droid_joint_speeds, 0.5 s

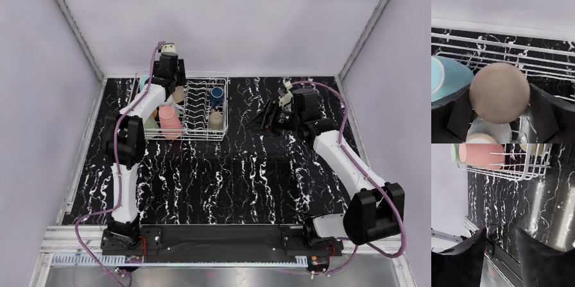R joints 14 77 61 -21 -35 41, 314 -102 224, 49 72 -50, 10 -61 -79, 39. L joints -15 128 107 -12 -20 -11, 605 203 149, 86 13 -50, 14 -99 -2, 67. Camera -174 12 952, 50 1 -86, 0 -100 -1

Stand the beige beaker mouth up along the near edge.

[-0.07, 0.05, -0.09, 0.22, -0.16, 0.12, 0.56, 0.00, 0.07, 0.69, -0.60, 0.04, -0.06, 0.69]
